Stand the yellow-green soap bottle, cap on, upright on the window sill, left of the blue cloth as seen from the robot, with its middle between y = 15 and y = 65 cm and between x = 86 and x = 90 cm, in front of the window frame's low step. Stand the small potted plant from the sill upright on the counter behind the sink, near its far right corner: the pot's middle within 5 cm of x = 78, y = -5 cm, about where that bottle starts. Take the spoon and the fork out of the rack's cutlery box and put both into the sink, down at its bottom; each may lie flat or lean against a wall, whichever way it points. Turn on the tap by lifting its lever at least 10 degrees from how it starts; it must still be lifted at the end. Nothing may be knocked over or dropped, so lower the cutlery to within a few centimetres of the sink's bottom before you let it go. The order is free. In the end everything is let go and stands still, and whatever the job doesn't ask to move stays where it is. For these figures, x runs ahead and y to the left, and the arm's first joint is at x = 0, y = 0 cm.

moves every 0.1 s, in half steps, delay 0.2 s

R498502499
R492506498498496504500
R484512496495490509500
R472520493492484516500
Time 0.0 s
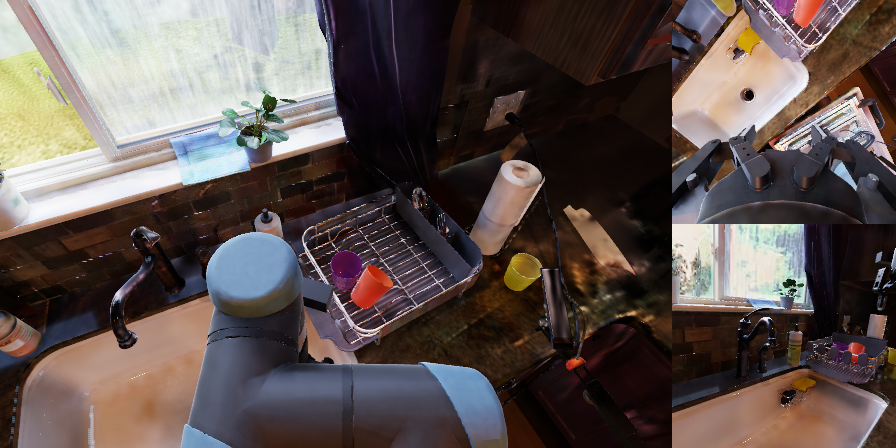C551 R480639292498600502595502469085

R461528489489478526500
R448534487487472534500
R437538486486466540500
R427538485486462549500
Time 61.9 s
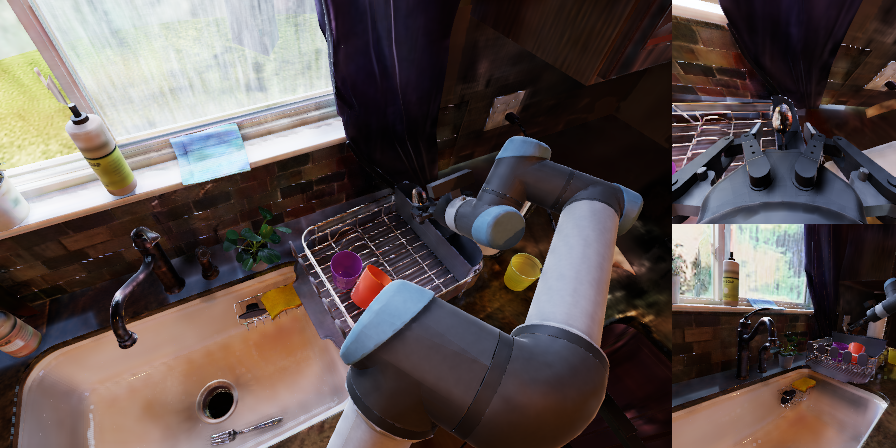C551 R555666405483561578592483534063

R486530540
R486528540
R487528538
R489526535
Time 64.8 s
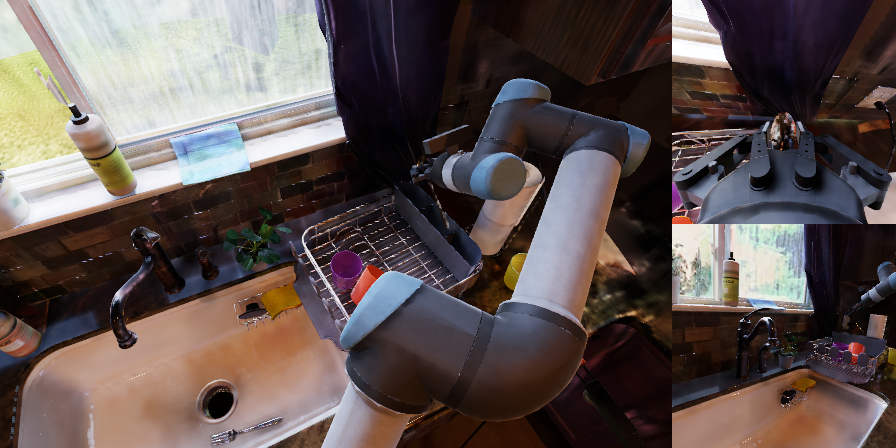C551 R550642412483561577593483534038

R465404462
R479438476
R489462486
R496474491
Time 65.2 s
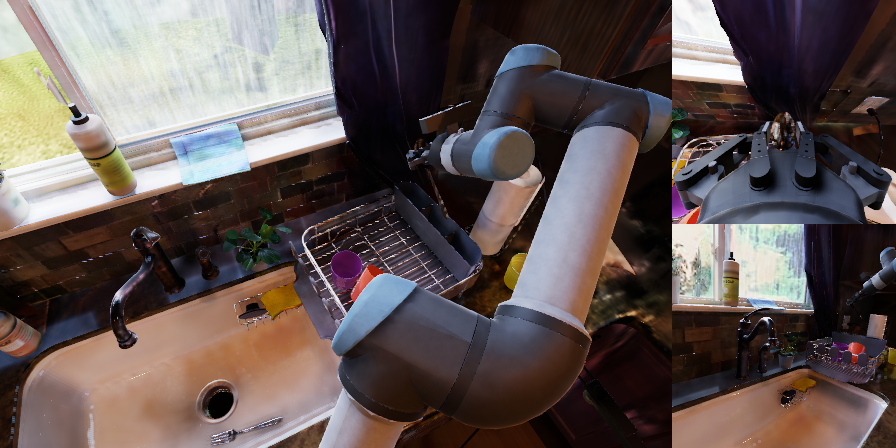C551 R545629408483561577593483534038

R498484495
R499490497
hold
hold
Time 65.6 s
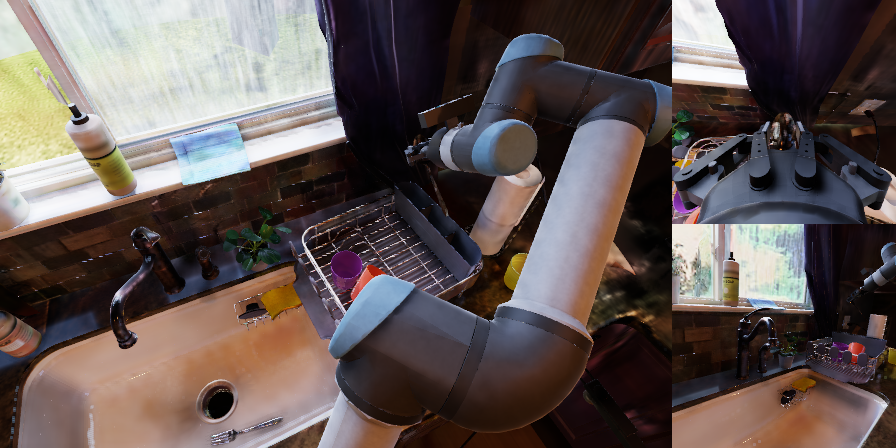C551 R544625406483561578592483534038

R504504502
R504506502
R504506502
R502506501
R502506501
R502506501
R502504501
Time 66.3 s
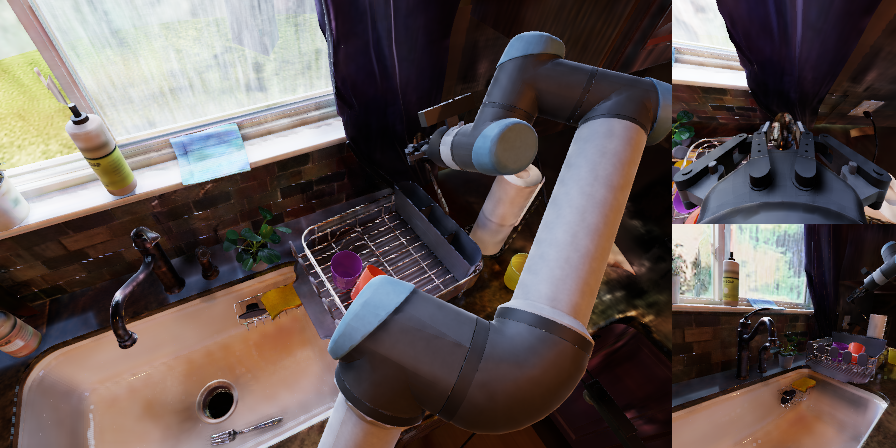C551 R544625407483560578592482534038

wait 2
R487506498497498501490
R455514491494494499490
R403530478487486495490
R342548458479476492490
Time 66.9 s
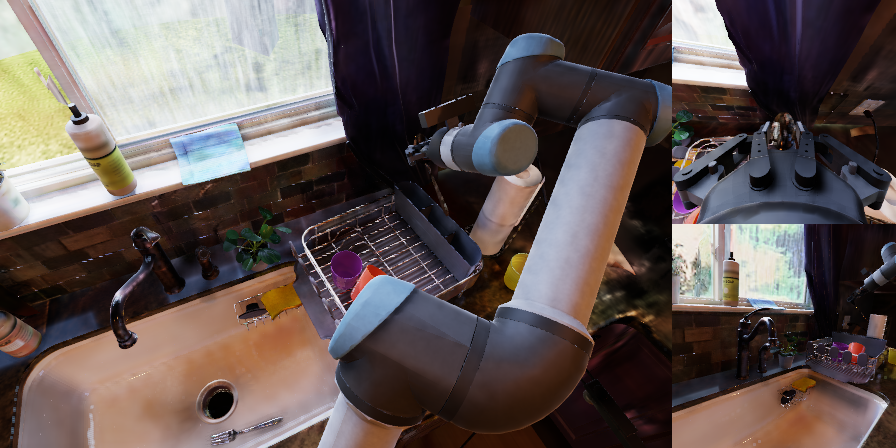C551 R544626406483561577592483534038

R279566431473466486490
R312554437477470488490
R276566407472462484490
R246578369468454479490
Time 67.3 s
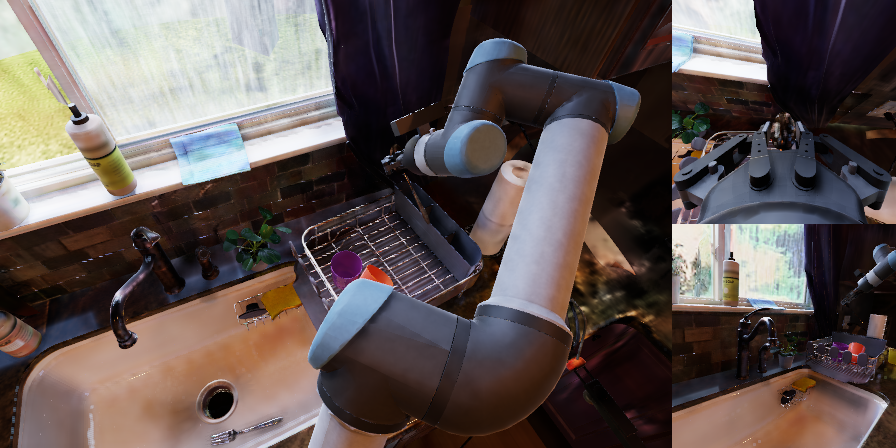C551 R525632402477568570588483545038

R291564386473462482490
R264578343469454478490
R326556374477464484490
R298572327471454477490
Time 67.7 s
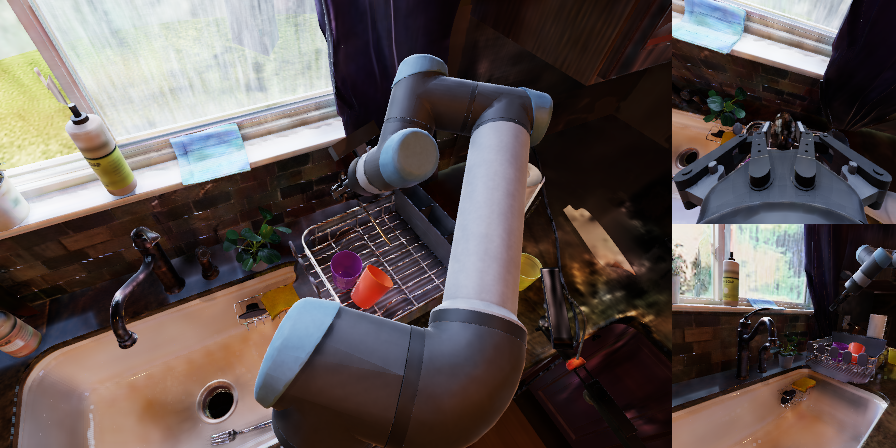C551 R498641389472578557578484560038

R350552362478464482490
R324570308471452477490
R366552347480464481490
R349566294474452476490
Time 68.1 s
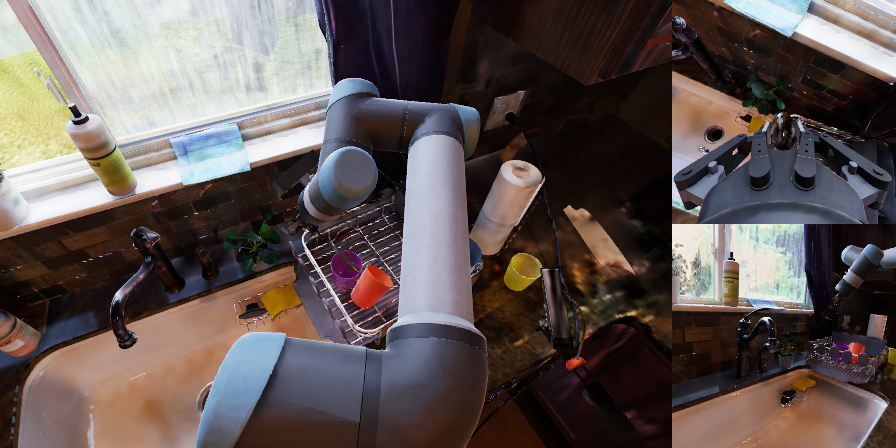C551 R477650371470586543565486574038

R388548336480462481490
R377562286477452475490
R380570245472442470490
R408556288479452476490
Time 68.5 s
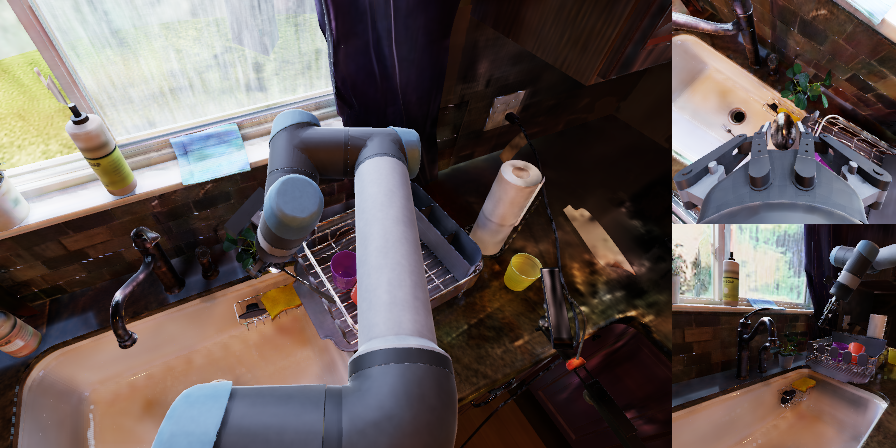C551 R461657350472592529550489586038

R418558264476448472490
R436556262478446473490
R452554263479446471490
R466548283481452475490
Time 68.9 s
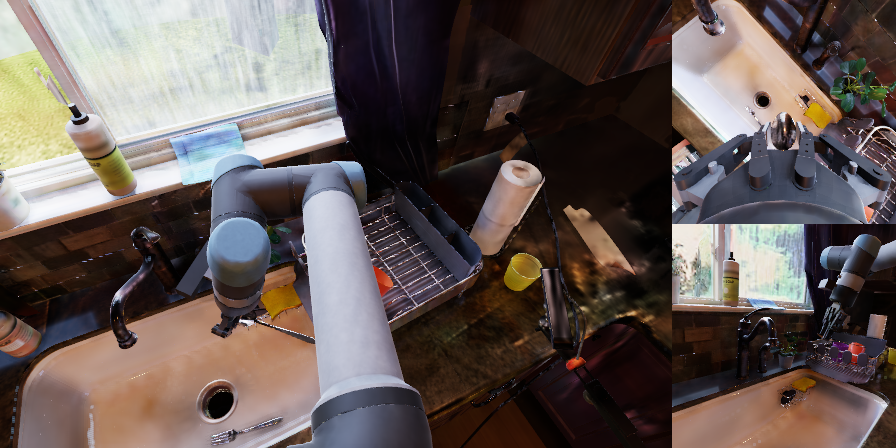C551 R449665322478597513530494595038

R480536331486462479490
R491522385491474487490
R496510433495484493490
R498502463497492496490
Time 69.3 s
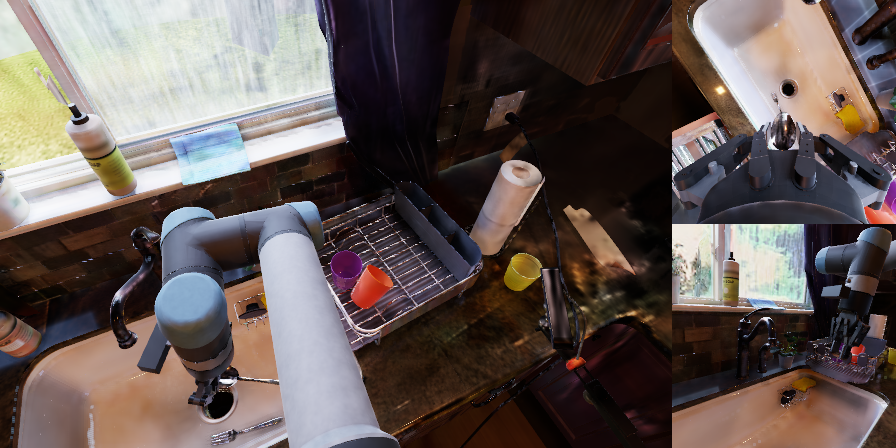C551 R445671298486599502511499599038

R500500482
R500498491
R501498494
R500496496
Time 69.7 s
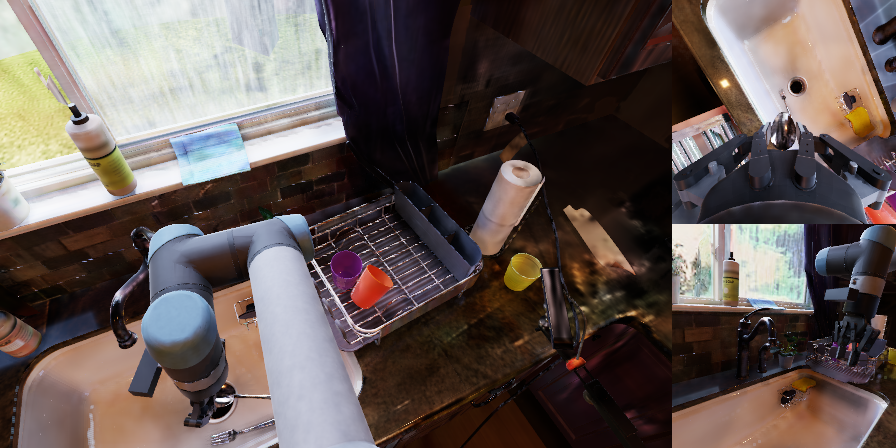C551 R444672294487599500508501600038

R499496497
hold
hold
hold
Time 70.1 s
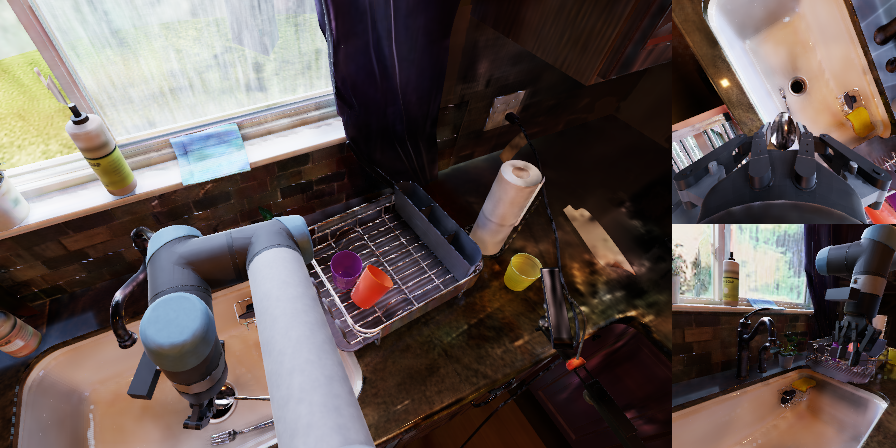C551 R444671293488599500507500600038

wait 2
R496518512501498498490
R484568537501490498490
R467646566502478496490
R449734588501464494490
R455710576500468496490
R450772573501460494490
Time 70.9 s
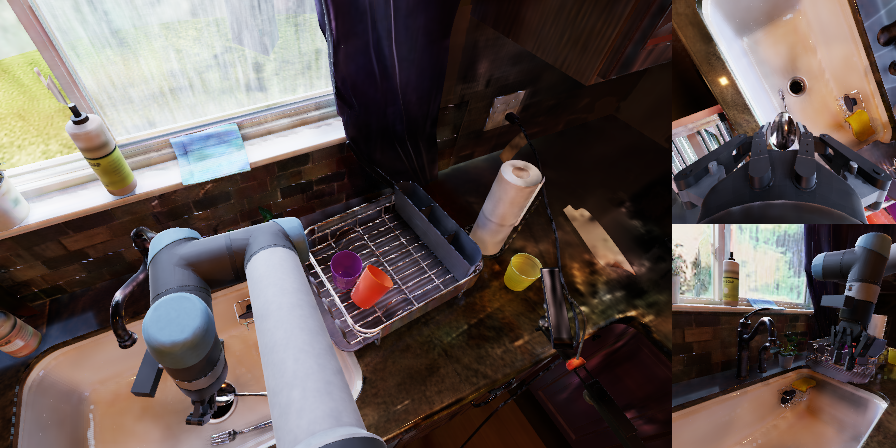C551 R442681298489599500502500600038

R462710548500470496490
R459768542501462494490
R470708528500472496490
R470760516501464494490
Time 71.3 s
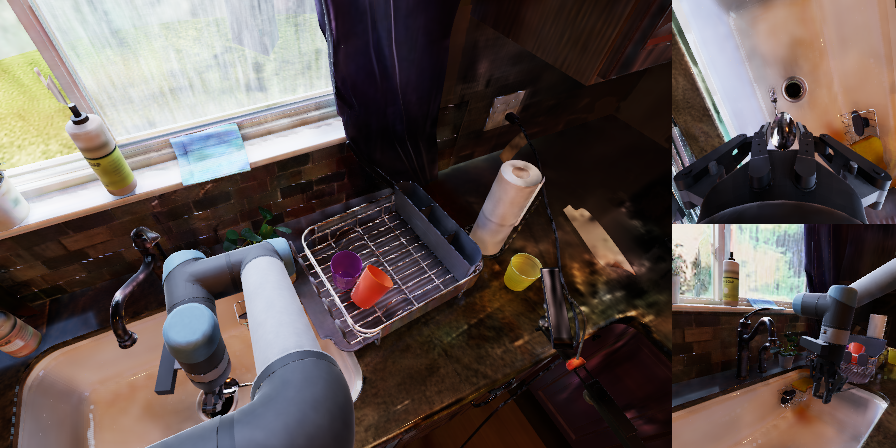C551 R436710307491600499487500599038

R479700507500474496490
R481736493500468496490
R487736482500468496490
R491710478500472496490
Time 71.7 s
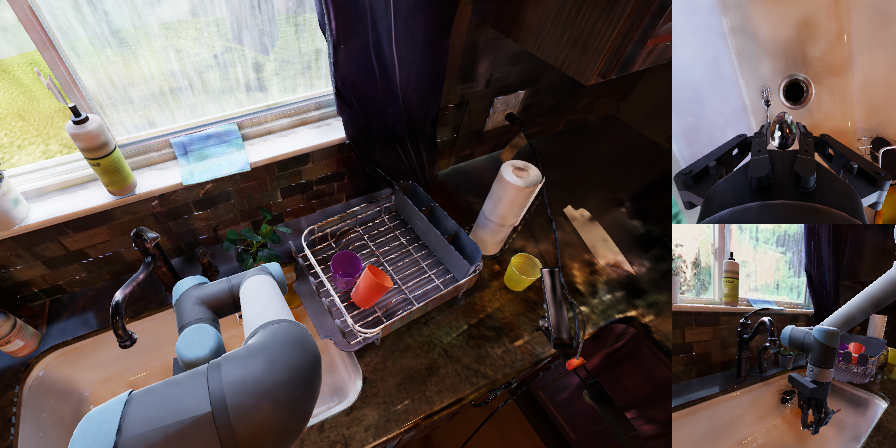C551 R433737309493600498474500597038

R495656479501480498490
R496598485501488498490
R498554490500492500490
R501528494
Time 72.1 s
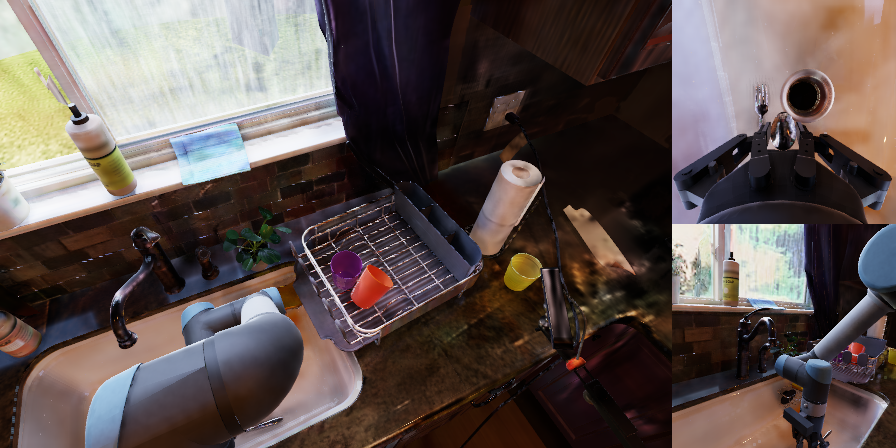C551 R432760307495600498464500593038

R501516494
R502510496
R502508496
R502504496
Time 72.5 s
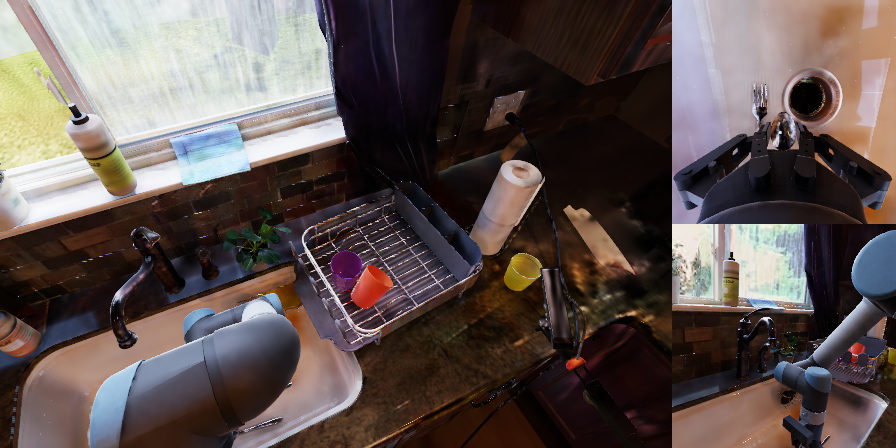C551 R432763306495600498463500593038

hold
hold
hold
hold
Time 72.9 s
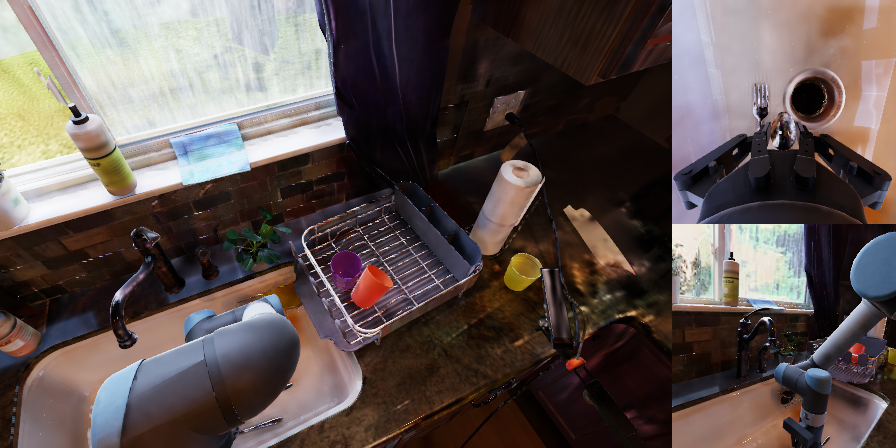C551 R432764306495600498462500593038

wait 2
R499504502
R499510502
R499516502
R499522502
R499518502501502498514
R498514504501502498513
R498508504500500500513
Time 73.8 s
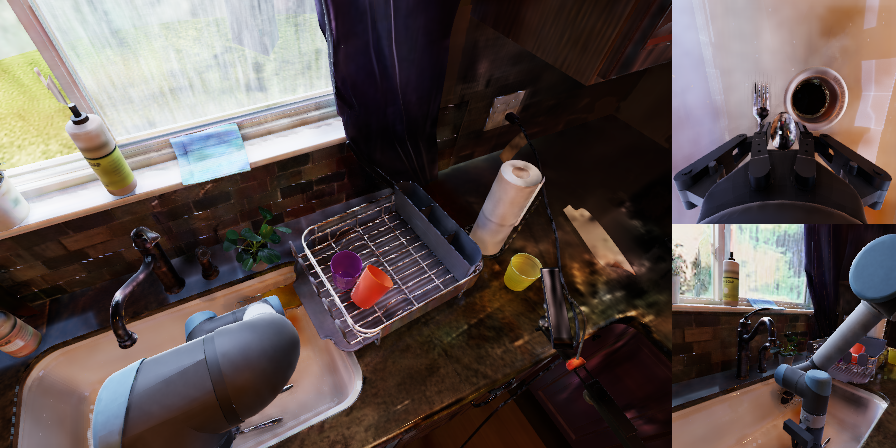C551 R432765306495600497462500593038

R498506504500500500513
R499504502500500500512
hold
hold
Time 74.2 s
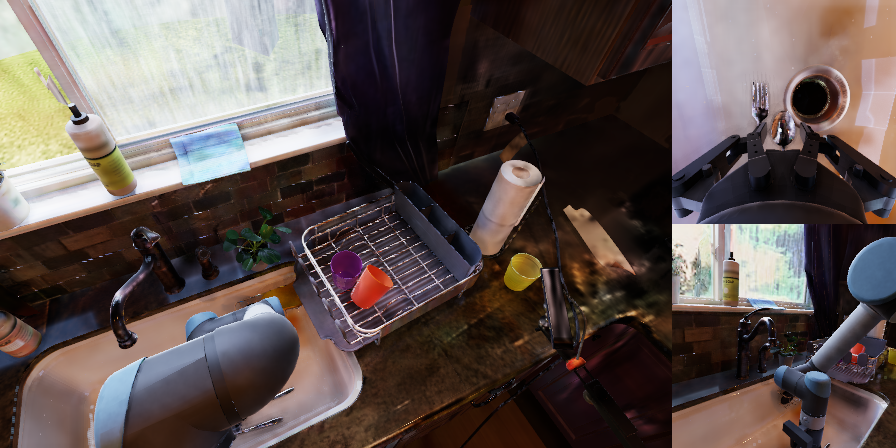C551 R432766306495600497463501593051

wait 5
R504454497
R508408493
R515366488500508500500
R525336481499514502500
R531322478499518502500
